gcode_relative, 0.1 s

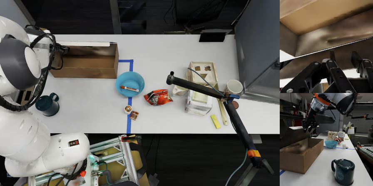R 597 -47 238, 45 -45 -77, 71 70 1, 36. Camera -167 -259 1012, 43 -13 -89, -28 -96 0

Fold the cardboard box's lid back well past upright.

G91 G1 X11.3 Y-3.0 Z7.4 A0.7 B1.0 C0.6 S35.4
